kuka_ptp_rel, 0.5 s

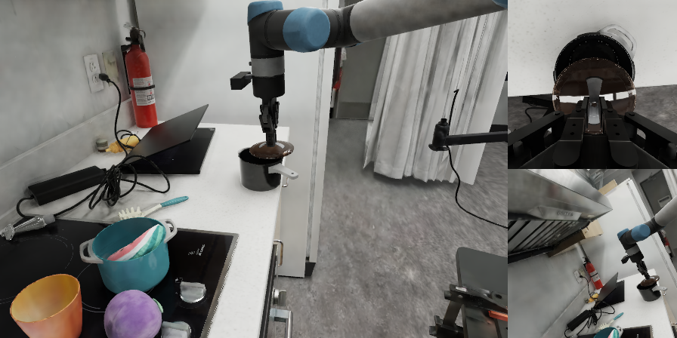R joints -211 -57 72 -101 -93 -43, 660 -251 323, -7 -2 -100, 21 -98 0, 12. Camera 375 444 614, 39 -81 -45, -90 -43 0

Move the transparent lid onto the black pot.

PTP_REL {A1 0.45, A2 1.34, A3 -1.31, A4 -0.01, A5 0.03, A6 0.44}
GRIP(0.3)
